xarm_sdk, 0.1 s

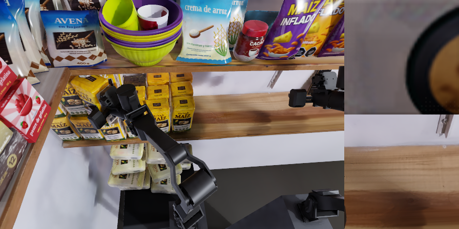R 352 -223 288, 78 2 -63, 1 -100 -1, 86. L 364 546 287, 53 83 -15, 84 -54 -2, 70. Camera -115 294 794, 62 -3 -79, -5 -100 0
right.set_servo_cartesian([351.7, -223.1, 288.0, -179.0, -51.3, -0.1])
right.set_gripper_position(849)
left.set_servo_cartesian([364.0, 545.6, 286.7, -171.4, -81.4, 48.8])
left.set_gripper_position(689)

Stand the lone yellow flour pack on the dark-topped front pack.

right.set_servo_cartesian([351.6, -223.1, 287.9, -179.1, -51.3, 0.1])
right.set_gripper_position(850)
left.set_servo_cartesian([368.0, 546.0, 286.2, -173.5, -81.7, 50.5])
left.set_gripper_position(300)
